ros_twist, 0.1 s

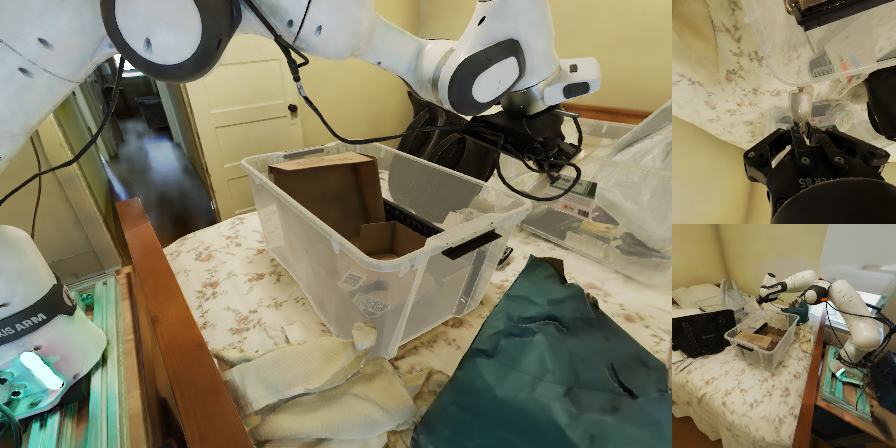R 875 -237 296, 52 -12 -85, 23 97 0, 13. Camera 225 -540 542, 43 75 -50, 86 -51 -3

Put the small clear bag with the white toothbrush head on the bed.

twist: {linear: {x: 0.000, y: -0.007, z: -0.089}, angular: {x: 0.00, y: 0.03, z: 0.00}}
gripper: {position: 0.000}
